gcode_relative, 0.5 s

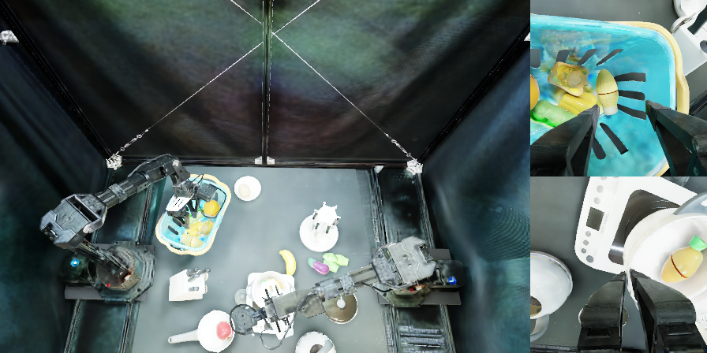R -122 -45 125, 6 3 -100, 94 33 7, 3. L 142 237 138, -54 -21 -82, -83 28 47, 46. Camera -233 3 1240, 44 0 -90, 1 -100 1

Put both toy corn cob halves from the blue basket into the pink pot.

T1 G91 G1 X-0.5 Y0.4 Z-27.1 A0.0 B0.0 C0.2 S0.0
T2 G91 G1 X-13.3 Y1.9 Z-41.8 A-0.3 B0.8 C-0.4 S45.1
